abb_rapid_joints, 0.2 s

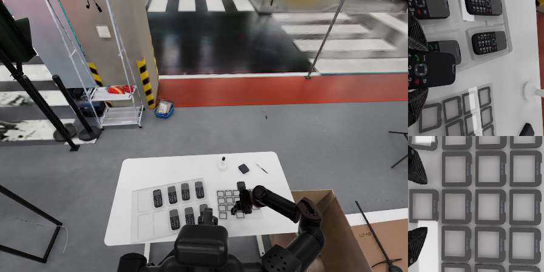R joints -66 -54 90 -94 -135 42 -58, 380 -249 9, 3 -2 -100, 3 -100 2, 62. L joints -1 13 -50 -121 49 43 70, 352 -45 62, 71 -8 -70, -10 -100 1, 54. Camera -55 1 1279, 65 -2 -76, -3 -100 1
T_ROB_R: MoveAbsJ [-65.8,-54.3,90.1,-93.8,-135.1,42.4,-57.6], vmax, fine, tool0;
T_ROB_R: g_MoveTo 62.0;
T_ROB_L: MoveAbsJ [-0.8,12.8,-49.6,-121.0,48.6,43.4,70.0], vmax, fine, tool0;
T_ROB_L: g_MoveTo 53.9;

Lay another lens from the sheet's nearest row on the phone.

T_ROB_R: MoveAbsJ [-65.9,-54.2,90.0,-93.1,-135.3,43.0,-57.0], vmax, fine, tool0;
T_ROB_R: g_MoveTo 39.7;
T_ROB_L: g_MoveTo 30.4;
